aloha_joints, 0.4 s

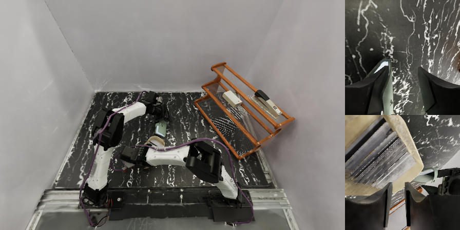R joints 73 123 90 -38 33 -49, 240 88 64, 59 10 -80, 70 42 58, 21. L joints -26 132 99 -25 22 -37, 444 0 45, 30 -55 -78, 0 -82 57, 49. Camera -110 -20 812, 62 -2 -79, -1 -100 1
[-0.449, 2.297, 1.732, -0.441, 0.379, -0.646, 0.53, 1.275, 2.151, 1.566, -0.656, 0.567, -0.858, 0.23]

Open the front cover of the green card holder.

[-0.425, 2.247, 1.688, -0.435, 0.372, -0.623, 0.53, 1.273, 2.158, 1.569, -0.659, 0.570, -0.856, 0.23]
